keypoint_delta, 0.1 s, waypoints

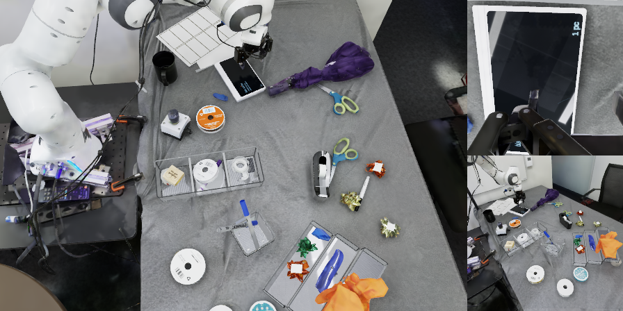R 68 1026 910, -4 100 -3, 88 5 47, 78. Camera 1071, 0 89 45, 100 0 0

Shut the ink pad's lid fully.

R472422484487496495503502502
